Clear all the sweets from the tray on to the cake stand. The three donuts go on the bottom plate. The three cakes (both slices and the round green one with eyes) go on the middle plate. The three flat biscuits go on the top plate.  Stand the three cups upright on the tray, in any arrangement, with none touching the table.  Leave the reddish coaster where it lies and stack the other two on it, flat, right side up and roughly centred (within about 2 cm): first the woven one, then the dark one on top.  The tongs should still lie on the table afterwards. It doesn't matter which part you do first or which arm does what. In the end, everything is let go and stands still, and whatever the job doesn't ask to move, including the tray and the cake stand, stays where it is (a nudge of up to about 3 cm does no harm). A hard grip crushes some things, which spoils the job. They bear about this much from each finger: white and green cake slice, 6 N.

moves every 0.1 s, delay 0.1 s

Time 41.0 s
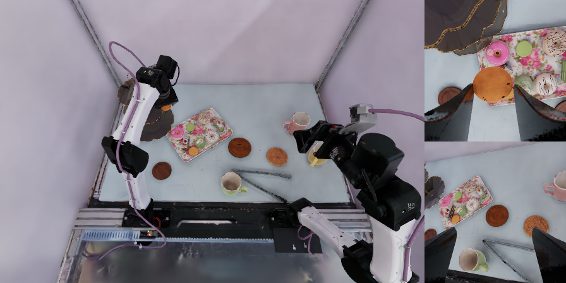C560 R566633334480526594594531512085 L444676397476584549590501543043

L453453497508514505500
L457456499509514503500
L474462500509513501500
L480466504511512500500
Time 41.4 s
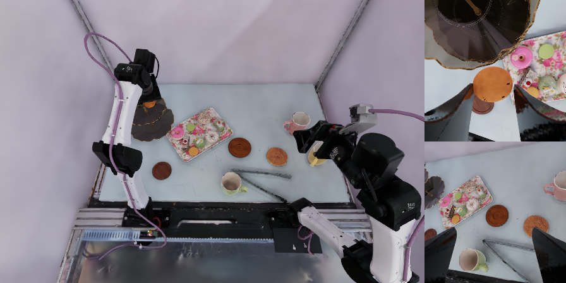C560 R566633334480526594594531512085 L428670397476583550594506535043

L484470506512511499500
L483471507512510498500
L484472509513508497500
L488473510513507498500
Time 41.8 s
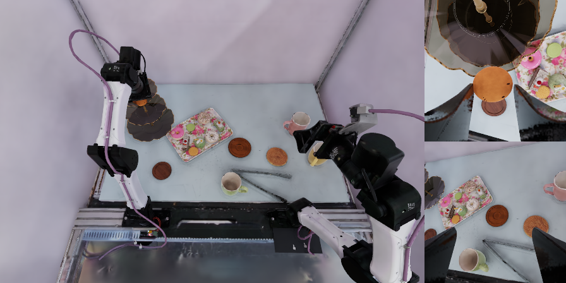C560 R566633334480526594594531512085 L421667397480583552596506528043

L494476511513507498500
L498478512513506498500
L498479512513505498500
L497480512513504499500
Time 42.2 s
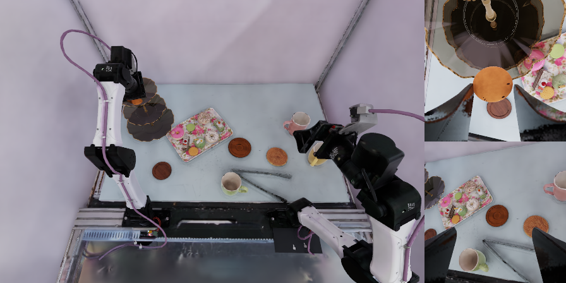C560 R566633334480526594594531512085 L418667398484583553597504524043

L497480512514504499500
L497479512514503499500
L499476511514503499500
L501473510514502499500
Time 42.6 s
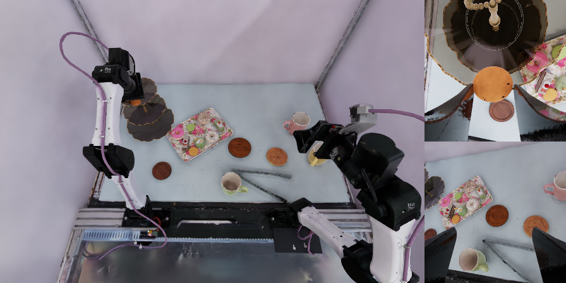C560 R566633334480526594594531512085 L416669399485583554597503522043

L502474508513502499500
L503474507512502499500
L502475507512501500500
L502475506512501500500
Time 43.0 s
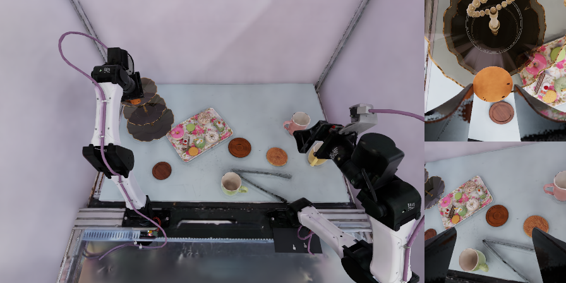C560 R566633334480526594594531512085 L416669400486582555598503522043

L502475506512501500500
L503475506512501499500
L503475506512501499500
L503475506512501499500
L502475506512501500500
L502475506512501500500
L502477505511501500500
L502481505509501500500
